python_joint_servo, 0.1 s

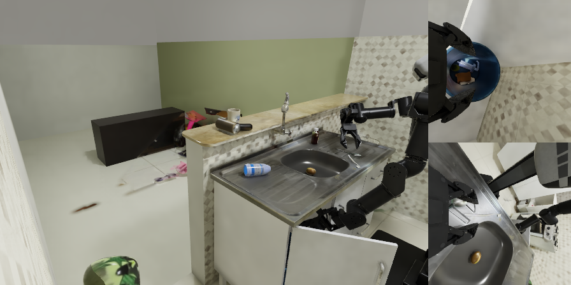R joints -58 -34 68 -75 -19 -10 90, 375 -48 753, -51 54 -67, 73 68 -1, 58. L joints -5 19 1 -32 30 -10 -3, 368 510 393, 68 30 -67, 39 -92 -1, 92. Camera -187 1546 1346, 72 -60 -36, -64 -77 0
right.servo_j([-1.011, -0.592, 1.187, -1.304, -0.340, -0.183, 1.569])
right.gripper.move(0.058)
left.servo_j([-0.082, 0.340, 0.025, -0.559, 0.525, -0.179, -0.049])
left.gripper.move(0.092)

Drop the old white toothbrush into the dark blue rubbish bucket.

right.servo_j([-1.107, -0.601, 1.187, -1.189, -0.416, -0.243, 1.662])
right.gripper.move(0.092)
